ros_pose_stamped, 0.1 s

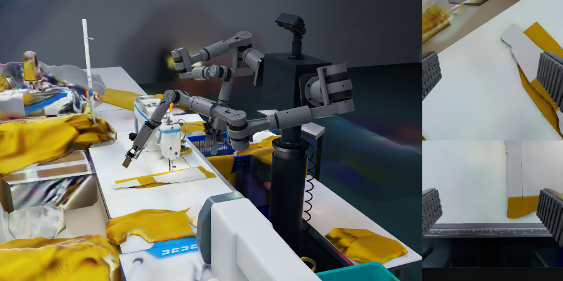R 334 1 146, 26 -1 -96, 0 -100 1, 78. L 667 8 144, 43 -31 -84, -58 -82 0, 78. Camera 946 1672 838, -33 -88 -34, -94 35 0
right_pose: {position: {x: 0.3343, y: 0.0011, z: 0.1459}, orientation: {x: 0.991, y: -0.001, z: 0.133, w: 0.004}}
right_gripper: {position: 0.0784}
left_pose: {position: {x: 0.6667, y: 0.0078, z: 0.1444}, orientation: {x: 0.915, y: -0.291, z: 0.265, w: 0.087}}
left_gripper: {position: 0.0779}

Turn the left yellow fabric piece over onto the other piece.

finished: true
